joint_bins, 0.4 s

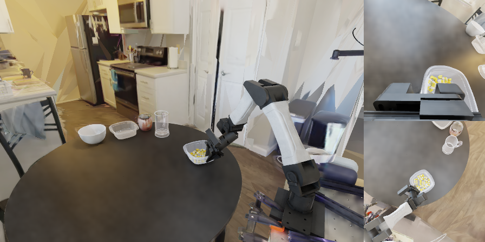R joints -36 132 73 -15 -47 -95, 407 -182 37, 57 48 -66, 80 -50 33, 14. Camera 52 578 625, 51 -76 -41, -83 -56 0

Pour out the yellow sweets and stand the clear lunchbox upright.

128 122 131 118 129 129 0
